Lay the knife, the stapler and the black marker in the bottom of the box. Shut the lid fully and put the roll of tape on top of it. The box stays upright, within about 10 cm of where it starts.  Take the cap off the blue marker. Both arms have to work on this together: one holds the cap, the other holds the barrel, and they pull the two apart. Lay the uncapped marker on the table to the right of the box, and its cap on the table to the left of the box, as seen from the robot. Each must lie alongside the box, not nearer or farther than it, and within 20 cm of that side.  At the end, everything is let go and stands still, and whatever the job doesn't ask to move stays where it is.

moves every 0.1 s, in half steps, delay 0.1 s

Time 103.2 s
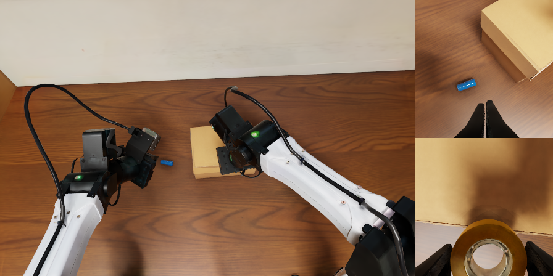C560 R511665328494595531597499523055 L460658325539572557584497445000

R463514595504506502490
R476522564506504503490
R487512533506502503490
R492502523506500503490
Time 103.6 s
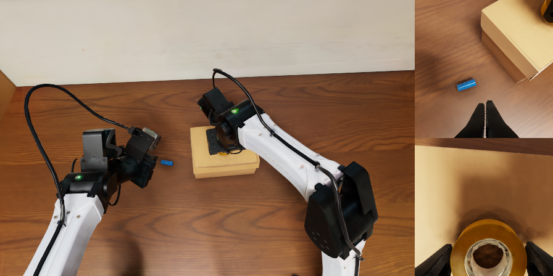C560 R506671341496595530598498519055 L460658325539572557584497445000

R494496518506500503490
R497494514
R501494510
R501496508
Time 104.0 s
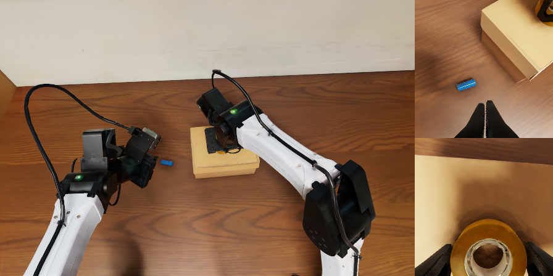C560 R505671343495595532598499519055 L460658325539572557584497445000

R501496508
R501496508
R501496508
R501496508
R499494506
R497494506
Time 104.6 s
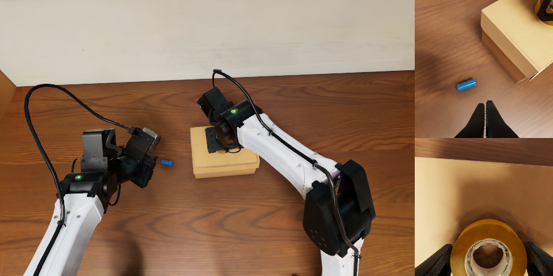C560 R505672343495595532598499519055 L460658325539572556583497445000

R497494506
R498494504
R500494502
R500496502
R500496502
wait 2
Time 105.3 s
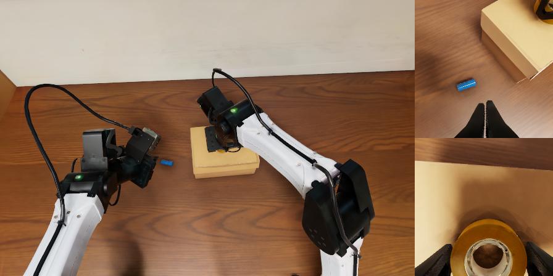C560 R505671344494594532598499519055 L460658325539573556583497445000

hold
hold
R502498500500500500538
R502500500500500500538
R502500500500500500526
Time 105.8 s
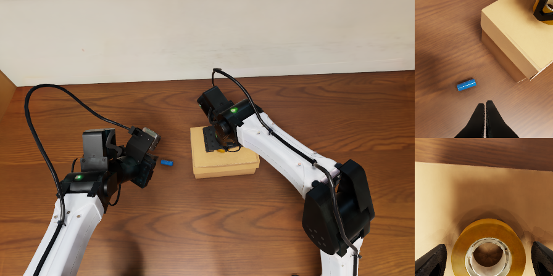C560 R505671344494594532598499519078 L460658325539573556583497445000

hold
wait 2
R500484496
R501468494
R508440479
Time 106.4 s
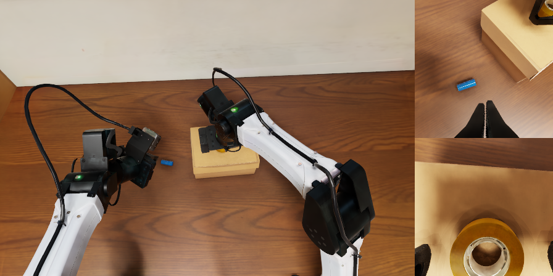C560 R505670343495595532598499519091 L460658325539573556583497445000

R515420465
R534412431
R548400408509500507500
R562414389508502505500
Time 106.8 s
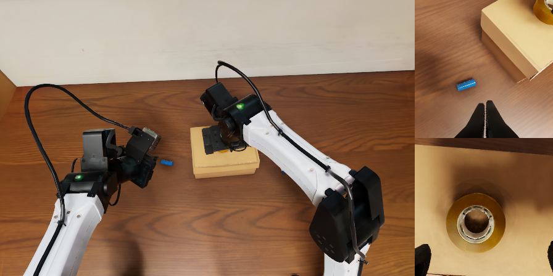C560 R510662337496595530598498519091 L460658325539573556583497445000

R565440383
R549470402
R533484419
R517494447
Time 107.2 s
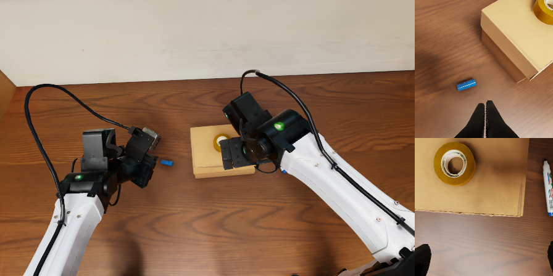C560 R520651322495594534598499519091 L460658325539573556583497445000

R507502464
R502504476
R502506478
R500504478
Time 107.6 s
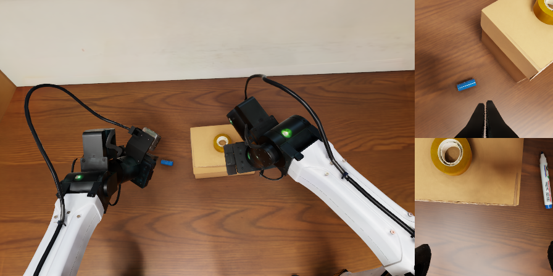C560 R521650320495594534598499518091 L460658325539573556583497445000

R500504478
R500500482
R501498490
R500500496
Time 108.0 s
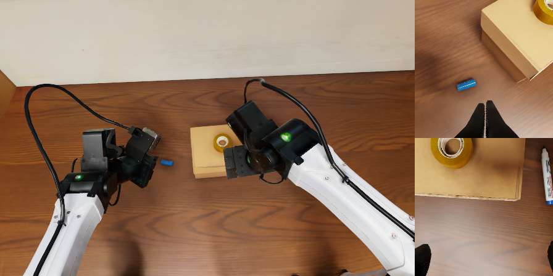C560 R521651317495594533598499519091 L460658325539573556583497445000

R500502498
hold
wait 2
L500500500500500500540
L500500500500500500540
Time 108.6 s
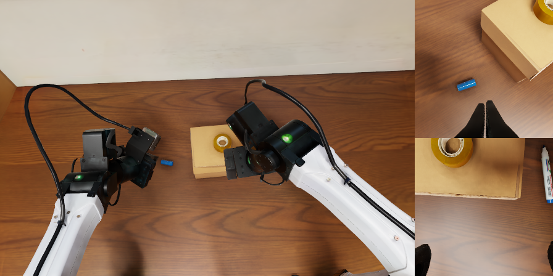C560 R521651317495594533598499518091 L460658325539573556583497445008

L500500500500500500540
L500500500500500500521
L500500500500500500512
hold
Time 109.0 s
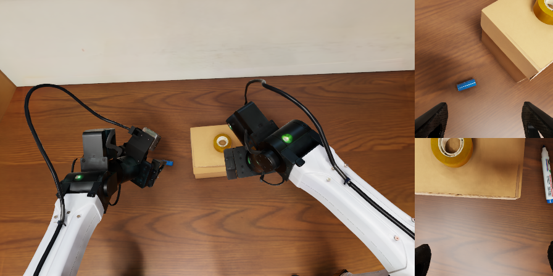C560 R521651317495594533598499518091 L460658325539573556583497445058

hold
hold
hold
hold
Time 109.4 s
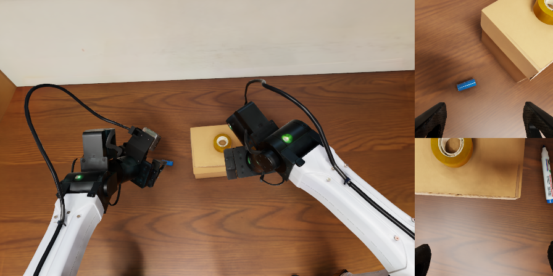C560 R521651317495594533598499518091 L460658325539573556583497445059

hold
hold
hold
hold
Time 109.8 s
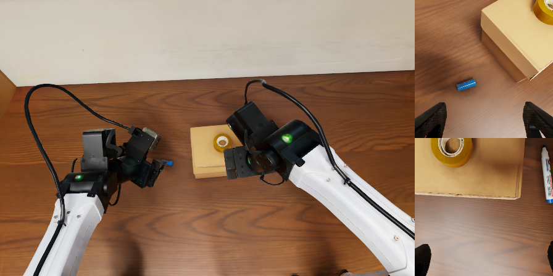C560 R521651317495594533598499518091 L460658325539572556583497445059

hold
hold
hold
hold
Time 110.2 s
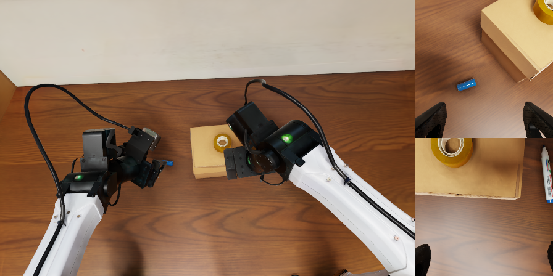C560 R521651317495594533598499518091 L460658325539572556583497445059

done
